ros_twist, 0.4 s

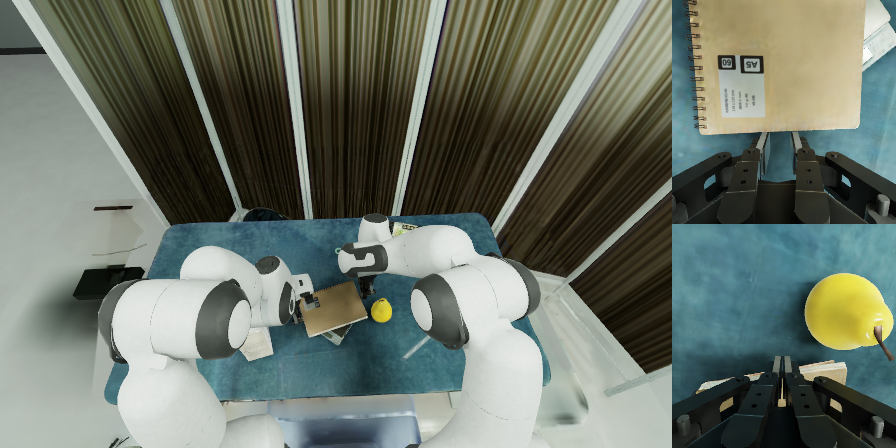R 502 -59 57, -25 6 -97, -93 -30 23, 1. L 424 166 46, 1 -15 -99, -95 -32 4, 20. Camera -45 15 1099, 64 2 -77, 2 -100 -1

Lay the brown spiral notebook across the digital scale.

right_twist: {linear: {x: 0.004, y: -0.014, z: -0.025}, angular: {x: 0.01, y: -0.01, z: 0.01}}
right_gripper: {position: 0.000}
left_twist: {linear: {x: -0.011, y: 0.009, z: -0.024}, angular: {x: 0.00, y: 0.00, z: 0.01}}
left_gripper: {position: 0.020}
